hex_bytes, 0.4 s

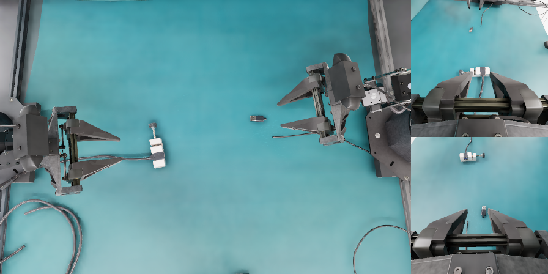R 158 580 165, -85 51 -10, -11 1 99, 39. L -176 549 87, 88 46 13, 16 -2 -99, 33. Camera 673, 0 98 20, 100 0 0

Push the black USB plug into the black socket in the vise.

70C83A89C80E7567F873670E83289483A7287FD960
